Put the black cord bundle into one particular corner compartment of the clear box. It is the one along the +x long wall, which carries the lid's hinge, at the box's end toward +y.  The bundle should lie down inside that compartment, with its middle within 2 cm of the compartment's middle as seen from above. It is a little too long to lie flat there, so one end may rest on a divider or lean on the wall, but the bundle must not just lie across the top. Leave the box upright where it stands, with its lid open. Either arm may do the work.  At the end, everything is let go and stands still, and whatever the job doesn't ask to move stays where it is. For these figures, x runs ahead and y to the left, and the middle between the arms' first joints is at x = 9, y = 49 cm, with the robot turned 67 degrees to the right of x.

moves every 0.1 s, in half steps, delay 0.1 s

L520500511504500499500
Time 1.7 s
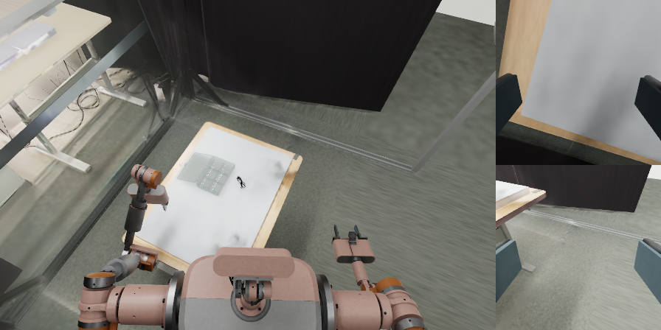C556 R614809378503534594600497498078e623787226 L409811397500600500600500496078e400791338

R502504499 L536496526508498500500
R502504499 L564496541514500498500
L584496552518500497500
L601496562520500497494
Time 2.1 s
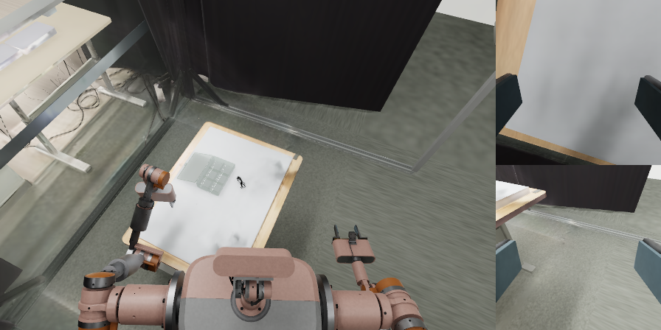C556 R614809378503534594600497498078e623787226 L421812404500600508600500496078e406791339

L606494567522500496494
L610494566522500496494e530488519
L608496567522500498495e520484522
L606496567522502498495
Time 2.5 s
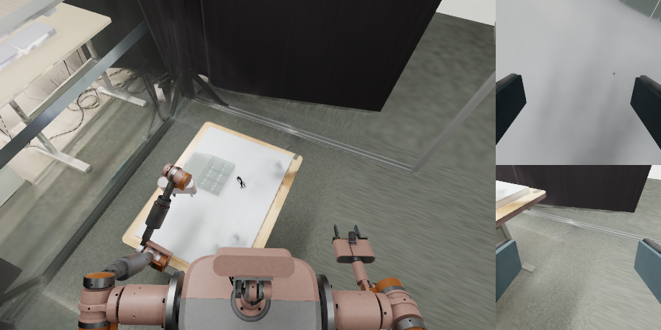C556 R614809378503534594600497498078e623787226 L443812418502597523600499497071e415789343

L608494567522500498500
L608494567522500496495
L610494566522500496495e517470533
L608498567522500498495e511464541
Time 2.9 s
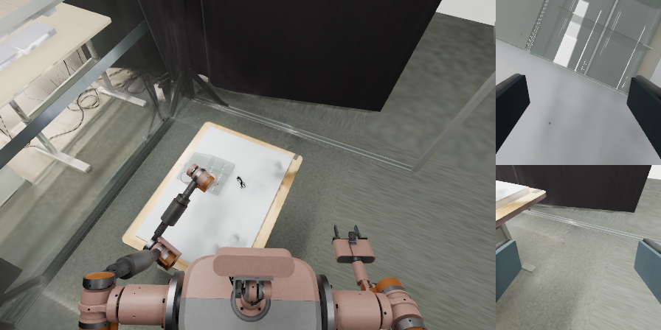C556 R614809378503534594600497498078e623787226 L467811432504593538600496498066e423785347

L608498567523504500500
L604508566520500499500
L608510565518500497500e540456535
L593516556514500498500e529450540
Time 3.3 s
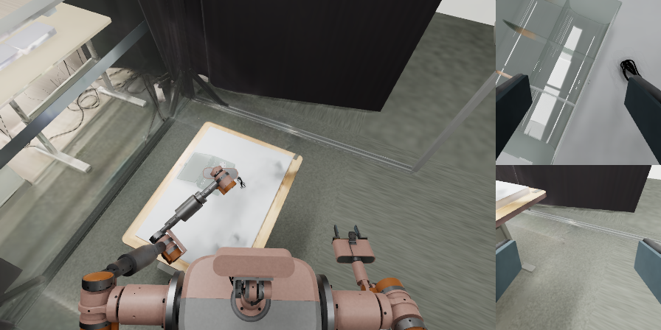C556 R614809378503535594600497498078e623787226 L485813444504587549600497497064e429780352

L578514552515502500500
L555510537510500499500
L540508525506500498500e514470521
L518502512e497478519
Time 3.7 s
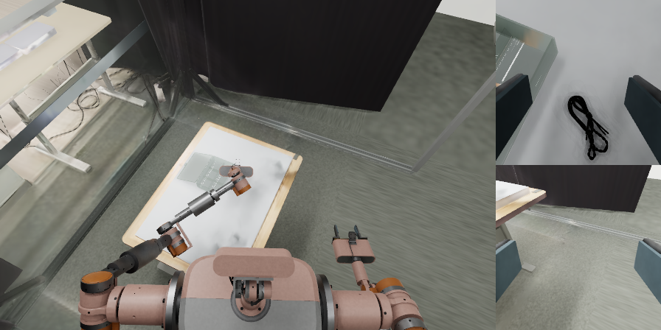C556 R614809378503535594600497498078e623787226 L500816452505582556600496496064e435772357

L502496506
L497496503
L499494502
L499494502
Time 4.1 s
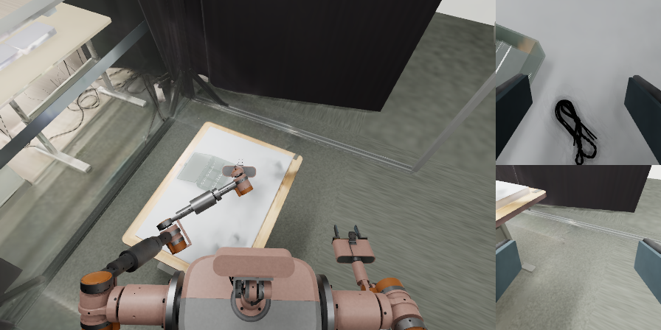C556 R614809378503535594600497498078e623787226 L503817453506582557600496495064e436770359

L499496502
hold
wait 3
L500520484494486502494
L502538467489472505494
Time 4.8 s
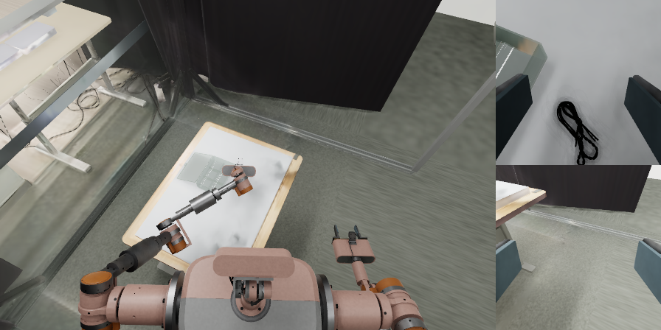C556 R614809378503535594600497498078e623787226 L502817453505582557600496498063e436769359

L504554462487472505500
L505562464487476505500
L499550482493486506500
L496534499
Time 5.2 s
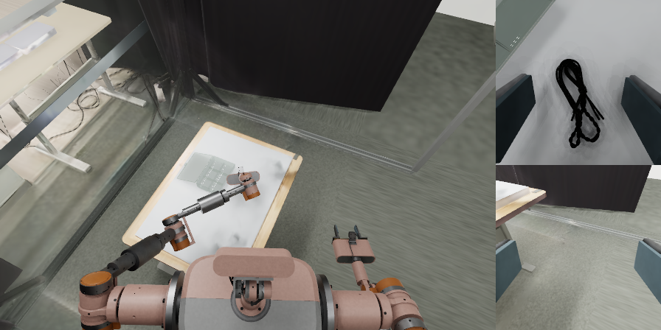C556 R614809378503535594600497498078e623787226 L502828446492587549598499518060e441765361

L499518502502500501476
L500506500500500500476
L500502500500502500470
L500500500500500500476
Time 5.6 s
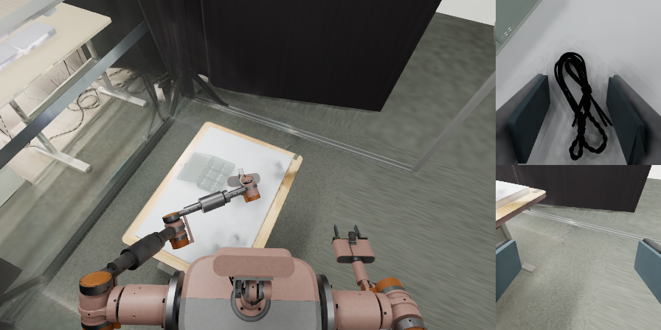C556 R614809378503535594600497498078e623787226 L501831446490587549598501518025e441763362

L504500499500500500476
L500500500500500500482
L500500500500500500484
L500500500500500500484
